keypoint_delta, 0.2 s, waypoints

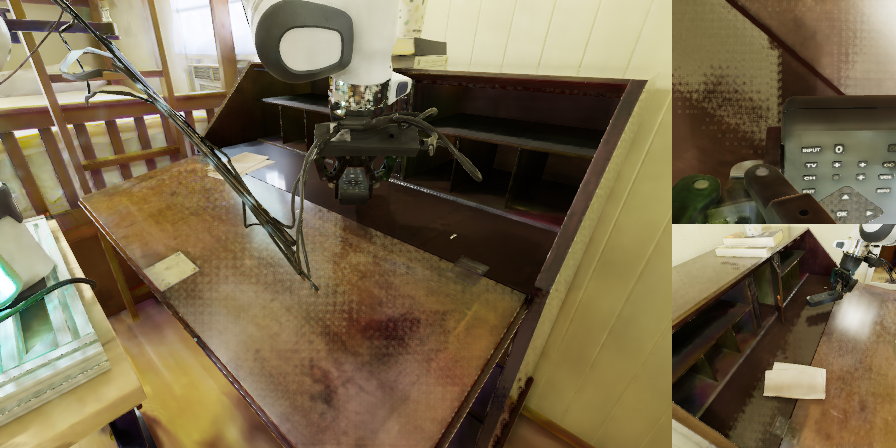R 32 237 560, 0 95 30, -100 0 0, 56. Camera 286, 0 48 88, 100 0 0

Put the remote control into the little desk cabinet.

R502499500460501501540501501
